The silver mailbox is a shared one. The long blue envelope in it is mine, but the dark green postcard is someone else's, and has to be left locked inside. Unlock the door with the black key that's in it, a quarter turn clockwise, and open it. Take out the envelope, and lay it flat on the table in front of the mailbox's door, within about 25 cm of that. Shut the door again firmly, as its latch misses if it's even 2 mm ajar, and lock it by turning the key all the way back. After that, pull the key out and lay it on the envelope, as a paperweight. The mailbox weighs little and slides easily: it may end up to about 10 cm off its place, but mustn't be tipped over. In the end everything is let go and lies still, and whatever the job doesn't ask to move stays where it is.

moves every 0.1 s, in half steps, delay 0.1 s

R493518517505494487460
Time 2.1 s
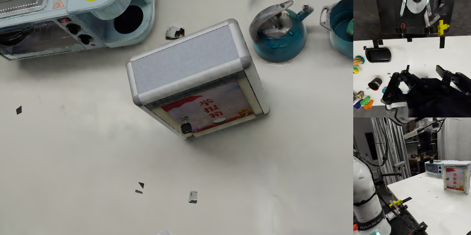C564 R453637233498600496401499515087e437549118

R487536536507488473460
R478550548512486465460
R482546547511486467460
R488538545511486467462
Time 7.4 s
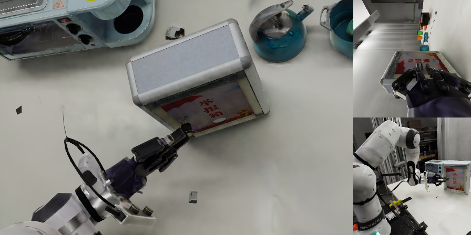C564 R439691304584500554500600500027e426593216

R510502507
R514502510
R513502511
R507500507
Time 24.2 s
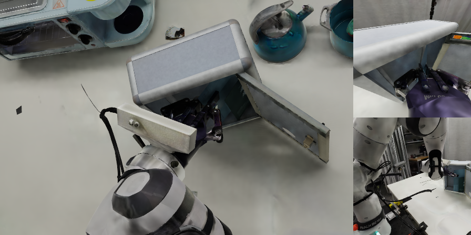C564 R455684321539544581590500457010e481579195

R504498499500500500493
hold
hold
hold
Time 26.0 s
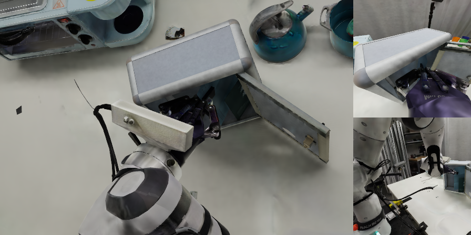C564 R455678320539544581590500457002e479574192

R473502448
R477498447
R481494450
R476498446501504502497
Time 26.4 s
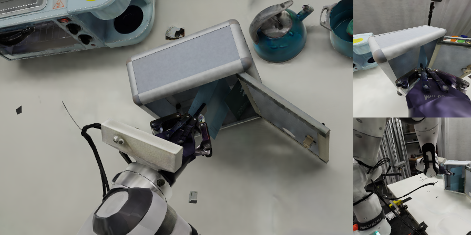C564 R450679311539544581590500457002e475569189

R477500443
R477494443503508500497
R478496442502510503497
R476498431502512503497
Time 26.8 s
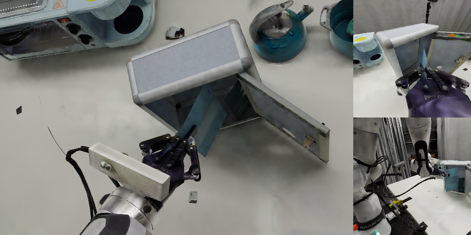C564 R446679301541544580589502454002e471565186

R489494437511518512497
R503494446517522520497
R514496454519520523497
R514496458519520523497
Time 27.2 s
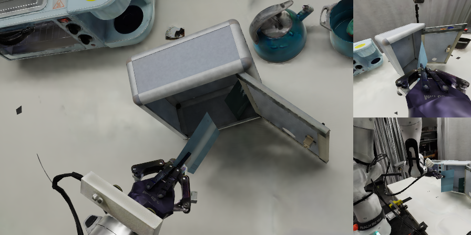C564 R444679288547543577579518442002e465560181

R514494461520520525497
R510498463520520525497
R512502465519520523497
R513506466519522523497
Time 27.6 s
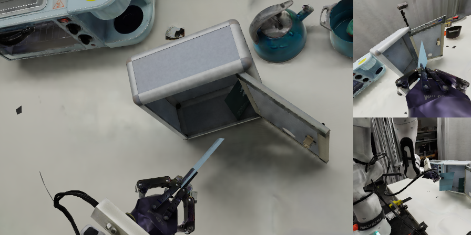C564 R447679280551541576565540435002e464558178

R510512469520522525497
R509516471520520525497
R509522474517520524497
R508522477517520524497
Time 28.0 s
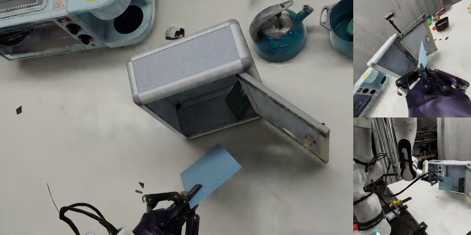C564 R449682274555540573545560434002e466559179

R508524477520520525497
R507524478520520525497
R507528483519520523497
R508530487519520523497
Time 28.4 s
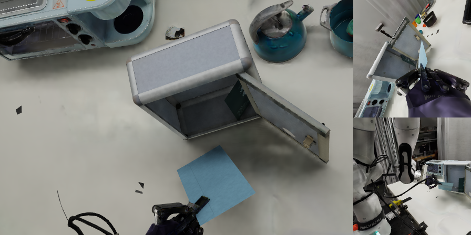C564 R451686270558541571525573437002e470562183

R506534488520520525497
R505534489520520525497
R506534491519520523497
R504534492519520523497
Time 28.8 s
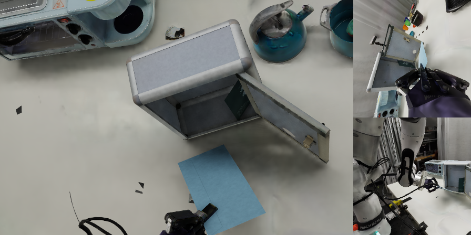C564 R452694267561542567499585447002e476570189

R504536492520520525497
R507536495520520525497
R506538498519520523497
R503538498519520523497
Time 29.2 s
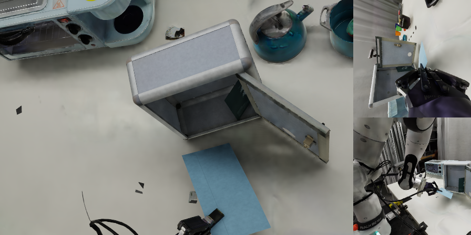C564 R454701265563545563475589461002e480577193

R502540499520520525497
R503540500520520525497
R504540502518518522497
R503540500517516520497
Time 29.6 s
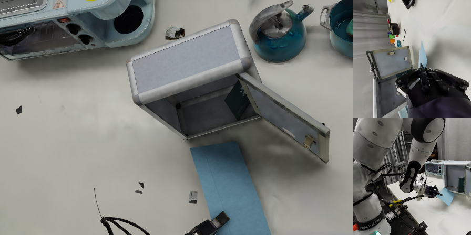C564 R454708265564548560457587477002e484584197

R501540502513512515497
R501538502510508510497
R501526504506504505514
R498516501503502500513
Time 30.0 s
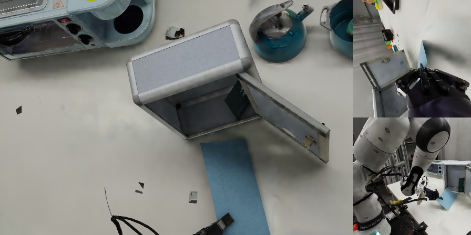C564 R454716265564549559447584488003e486591200

R493514497500500500512
R484512499
R469508495
R465504493
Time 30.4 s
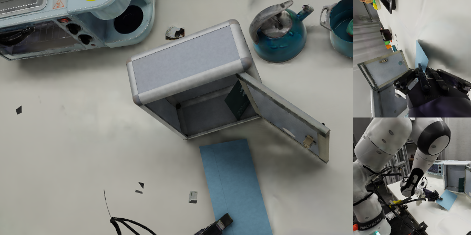C564 R451718264564550559447584487015e484594203

R471500494
R478496496
R483496497
R482496496
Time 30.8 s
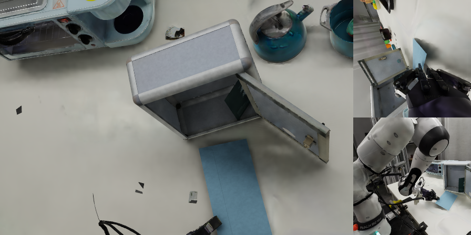C564 R446718263564549559447584487015e481595205

R483496497
R485496496
R486496498
R486496498
